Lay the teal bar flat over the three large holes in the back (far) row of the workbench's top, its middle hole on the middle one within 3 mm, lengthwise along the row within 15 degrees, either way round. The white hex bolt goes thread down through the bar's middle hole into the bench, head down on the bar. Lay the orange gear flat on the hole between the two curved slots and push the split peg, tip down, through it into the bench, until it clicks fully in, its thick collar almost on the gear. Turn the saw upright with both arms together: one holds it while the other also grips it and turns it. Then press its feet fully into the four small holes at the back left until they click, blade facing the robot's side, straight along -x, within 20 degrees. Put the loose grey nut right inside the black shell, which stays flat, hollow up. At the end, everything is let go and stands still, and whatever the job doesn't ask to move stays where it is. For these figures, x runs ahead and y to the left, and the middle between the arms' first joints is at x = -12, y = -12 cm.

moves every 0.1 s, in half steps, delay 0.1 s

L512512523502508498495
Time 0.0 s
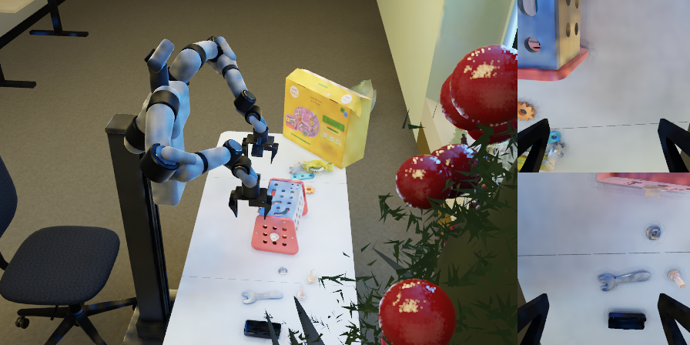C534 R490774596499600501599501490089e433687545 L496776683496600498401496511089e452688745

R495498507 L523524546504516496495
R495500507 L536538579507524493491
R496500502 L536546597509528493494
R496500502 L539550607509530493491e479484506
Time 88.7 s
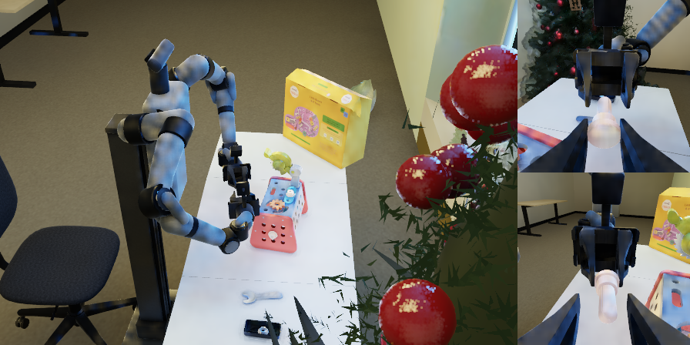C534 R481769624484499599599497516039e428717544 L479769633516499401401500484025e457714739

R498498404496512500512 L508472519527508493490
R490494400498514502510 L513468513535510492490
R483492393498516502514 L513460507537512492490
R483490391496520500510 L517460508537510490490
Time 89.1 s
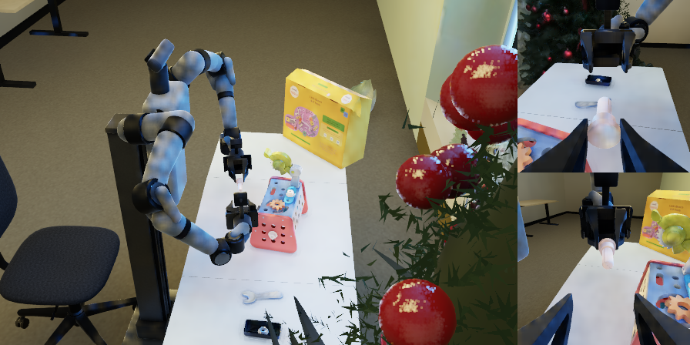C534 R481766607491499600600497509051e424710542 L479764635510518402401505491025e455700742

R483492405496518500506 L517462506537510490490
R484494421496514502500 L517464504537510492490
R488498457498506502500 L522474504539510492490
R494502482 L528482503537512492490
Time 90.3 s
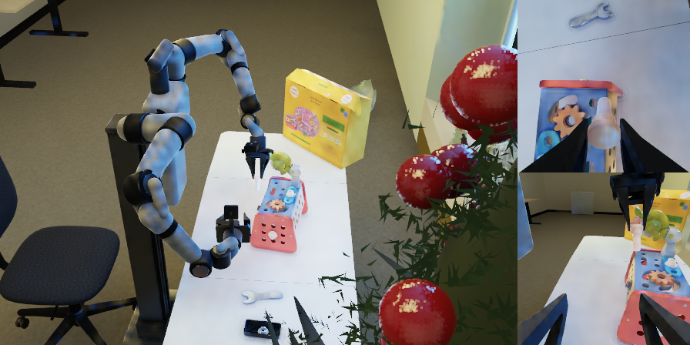C534 R478764589502500600600497498058e421703540 L495763636499583444403513522025e464677731

L539516492535512492490
L539516490535514492490
L541516492537514492490
L541514490537512492490
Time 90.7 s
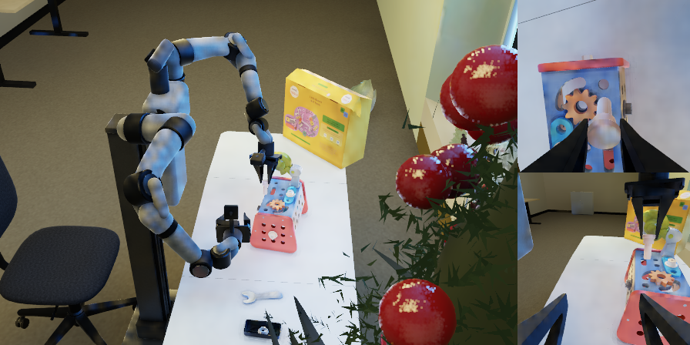C534 R478764589502500600600497498058e421703540 L502768635498594467406509532025e473675719

L539514490535512490490
L537516490535512492490
L530520495529510493490
L522522496524508496490
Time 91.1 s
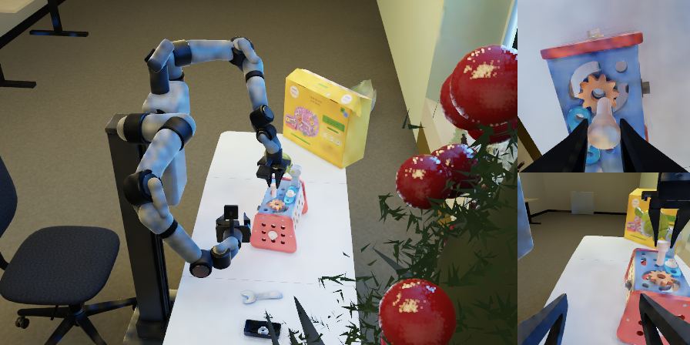C534 R478764589502500600600497498058e421703540 L510771633501599490409505540025e479674705

L512522501514506497490
L512518503506502497490e509518491
L506510503e504514502
L502506504
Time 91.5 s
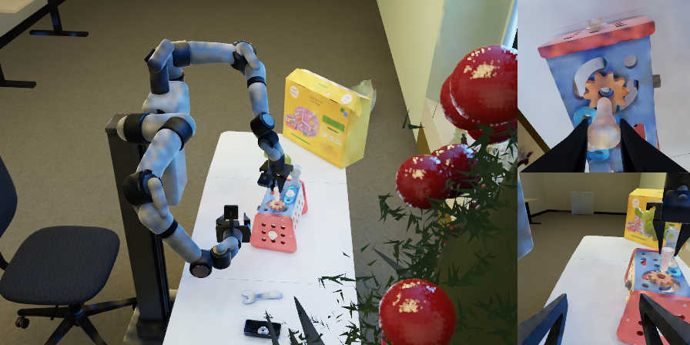C534 R478764589502500600600497498058e421703540 L511775633503600498410504544025e481676699

L506498503
L508498503
L506496503
L506496501
L504498502
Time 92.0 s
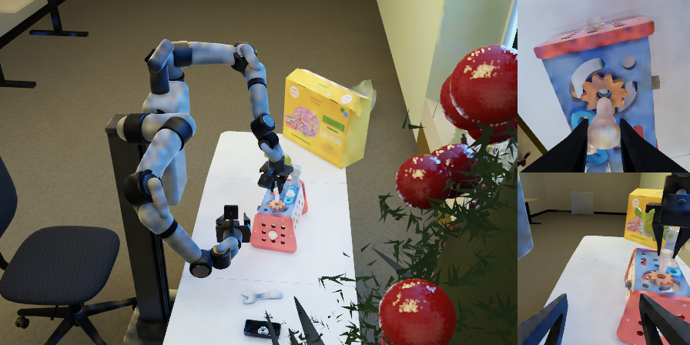C534 R478764589502500600600497498058e421703540 L511775633502600498410503543025e481677699

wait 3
L500504500
L498508498502500500490
L498510498
L496510498
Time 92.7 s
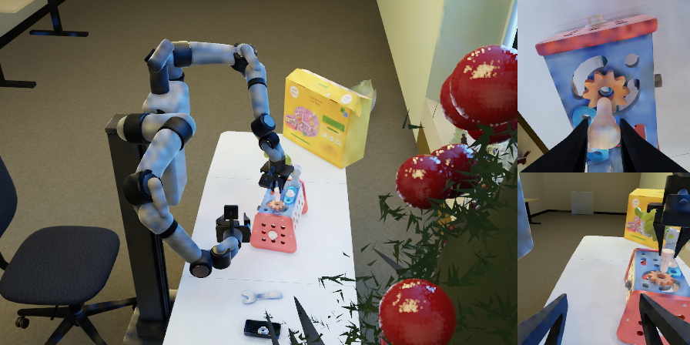C534 R478764589502500600600497498058e421703540 L512776633503600499410503543025e481677699

L496512498
L498514500
L498516500
L496516500
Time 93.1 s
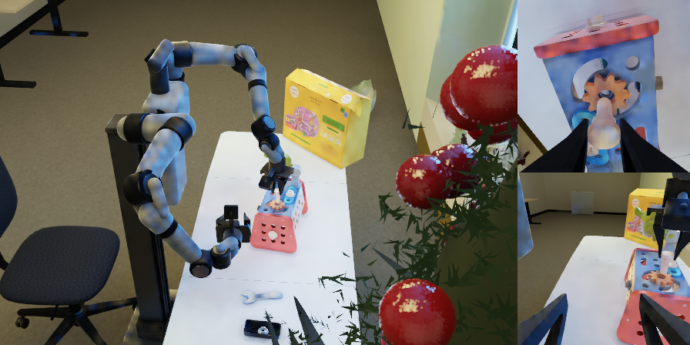C534 R478764589502500600600497498058e421703540 L512777633503600499410503543025e482678698

L496514500
L496514500
L498512500
L498512500
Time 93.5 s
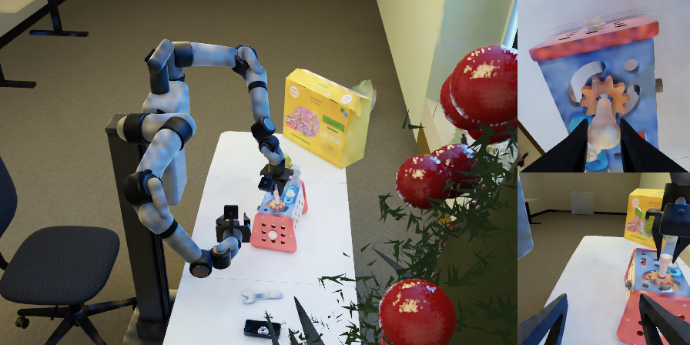C534 R478764589502500600600497498058e421703540 L512779633502600499410502543025e482679698

L498512500
L498512500
L500512500
L500512500
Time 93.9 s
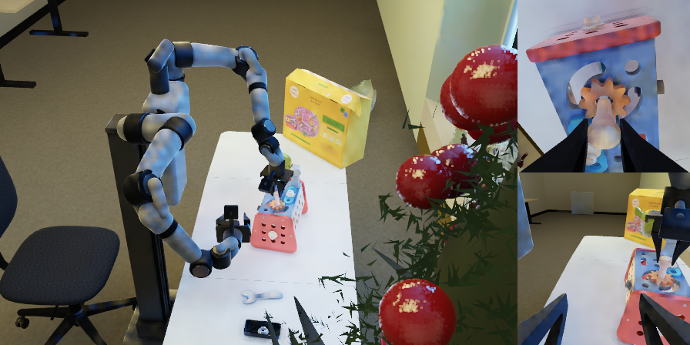C534 R478764589502500600600497498058e421703540 L512780633502600499410502543025e482680698

L498514498
L498514498
L498516498
L498516500
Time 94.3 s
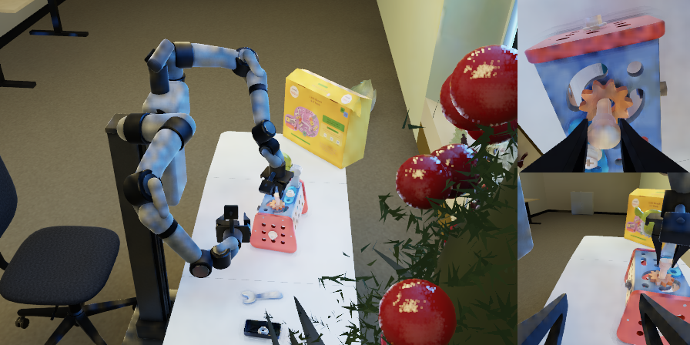C534 R478764589502500600600497498058e421703540 L512781633502600499410502543025e483681697

L496518500
L500500500
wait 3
L496502502
L493502507
L489502507
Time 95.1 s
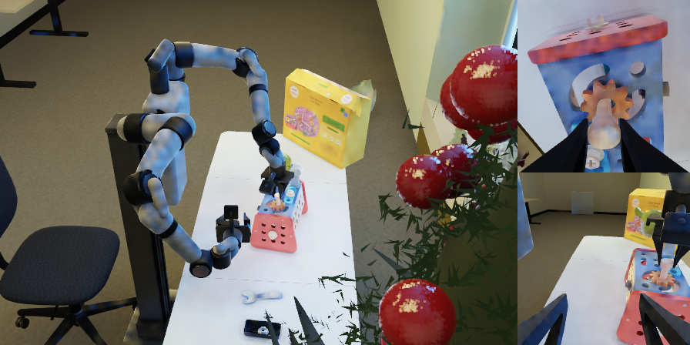C534 R478764589502500600600497498058e421703540 L512781632503600499410503543025e483681697

L487504507
L489506507
L494506501
L498508496
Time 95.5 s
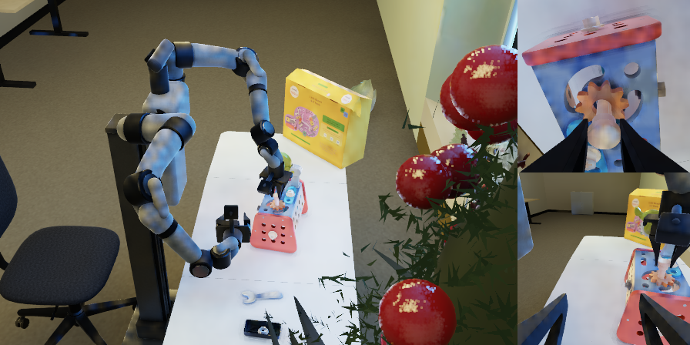C534 R478764589502500600600497498058e421703540 L511781633503600499410503544025e483681697

L499510494
L500512496
L502510496
L503510494
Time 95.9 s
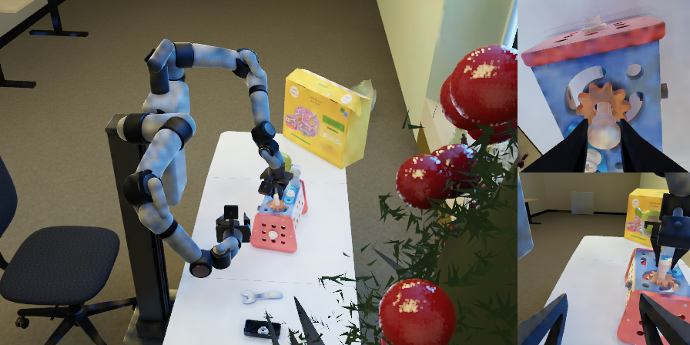C534 R478764589502500600600497498058e421703540 L512782633503600499410503543025e483682697

L500510500
L496510504
L493512509
L493512507
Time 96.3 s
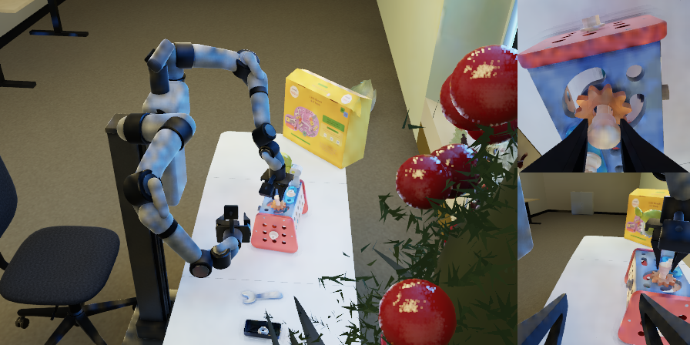C534 R478764589502500600600497498058e421703540 L512784633503600500410503543025e483683696

L491512507
L489514507
L489512507
L489510507
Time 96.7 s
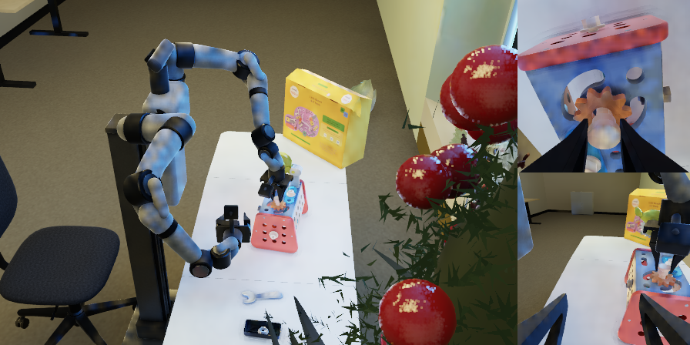C534 R478764589502500600600497498058e421703540 L512785633504600499410504543025e483683697

L490508505
L490508505
L500500500500500500490
hold
hold
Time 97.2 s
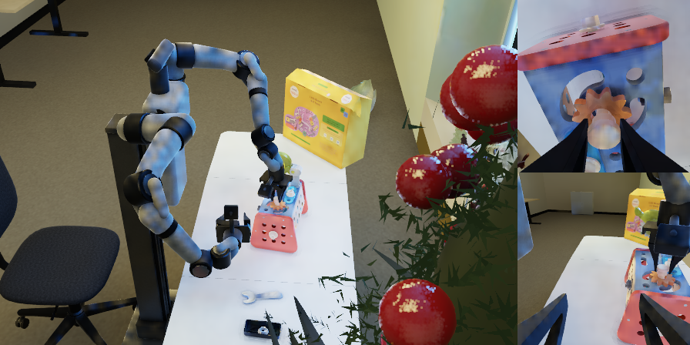C534 R478764589502500600600497498058e421703540 L512785633504600499410504543025e483684697

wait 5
L500504498
L498508496
L498508498
L498510500
L498512500
L498512500
L500510500
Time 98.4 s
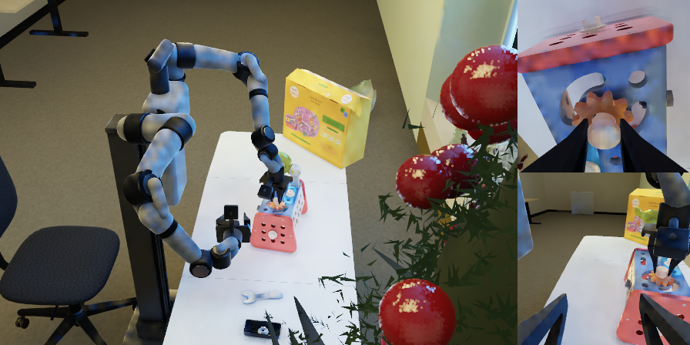C534 R478764589502500600600497498058e421703540 L511786633503600499410503543025e484684697

L500500500
hold
L500498500
hold
L500500500500500500519
L500500500500500500519
L500500500500500500517
hold
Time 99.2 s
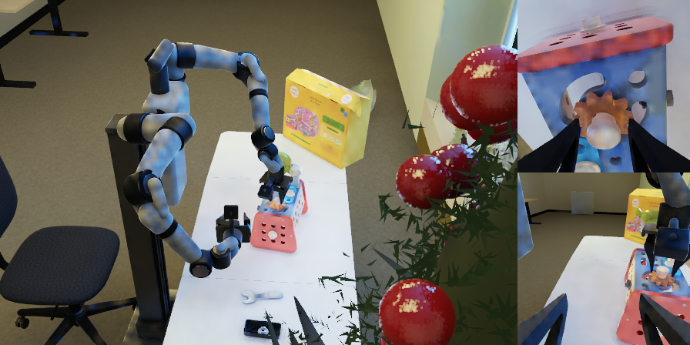C534 R478764589502500600600497498058e421703540 L512786633503600499410504543041e484684697

hold
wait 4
L498490502
L498478502
L494464505
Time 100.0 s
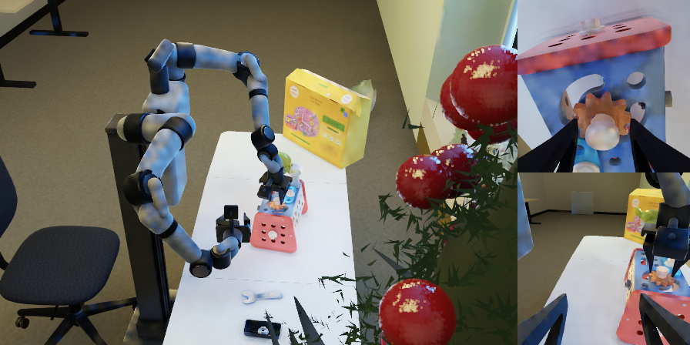C534 R478764589502500600600497498058e421703540 L511786633503600499410504544042e483684697

L499454514
L496448524
L495446531
L491450535
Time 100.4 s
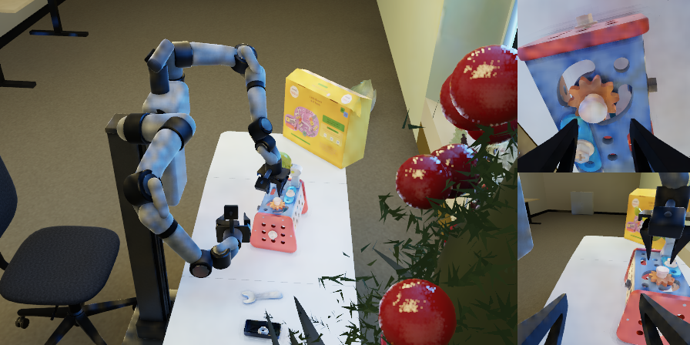C534 R478764589502500600600497498058e421703540 L509778636504600499410504544042e481678700

L492456537
L494472523
L499488510
L496498500
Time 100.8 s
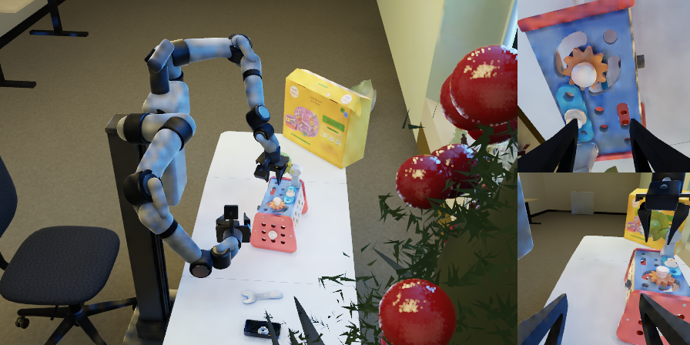C534 R478764589502500600600497498058e421703540 L509771641505600499410505543042e477672705

L494500499
L494500499
L494500499
L496500498
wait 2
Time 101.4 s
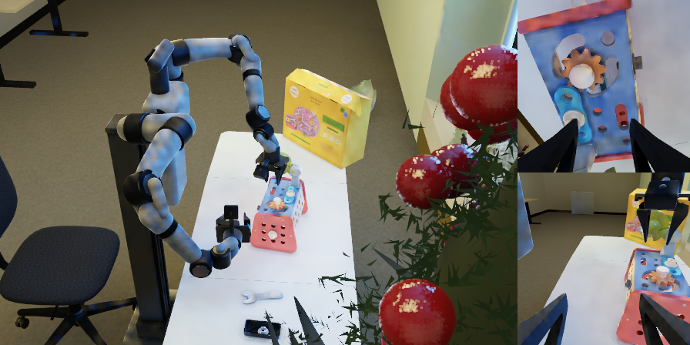C534 R478764589502500600600497498058e421703540 L508771641504600499410504543042e477671705

hold
hold
hold
hold
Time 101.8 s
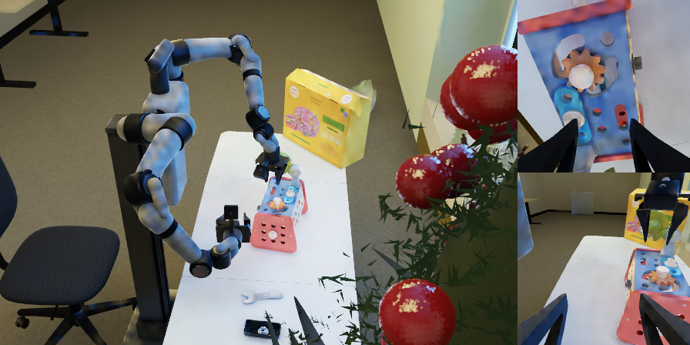C534 R478764589502500600600497498058e421703540 L508771641504600499410504543042e477671705

hold
hold
hold
hold
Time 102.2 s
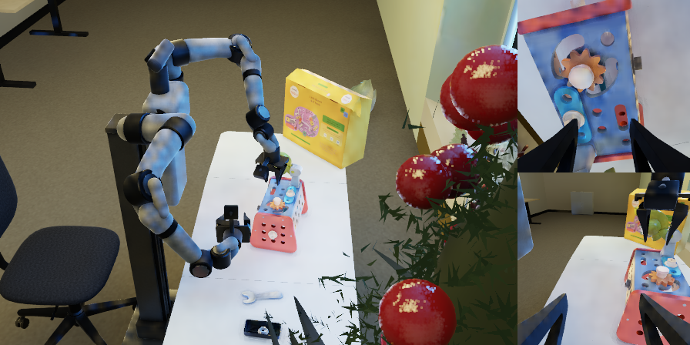C534 R478764589502500600600497498058e421703540 L508771641504600499410504543042e477671705

hold
hold
hold
hold
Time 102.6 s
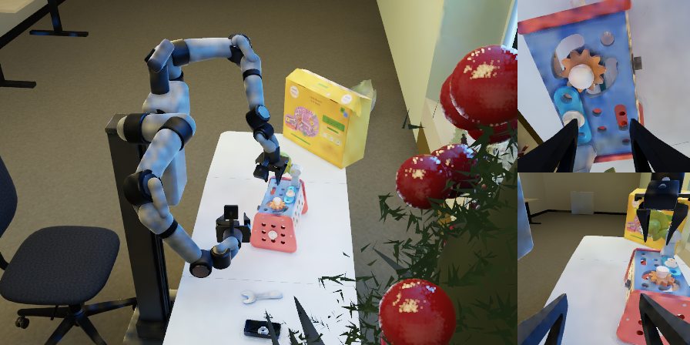C534 R478764589502500600600497498058e421703540 L508771641504600499410504543042e477671705

done
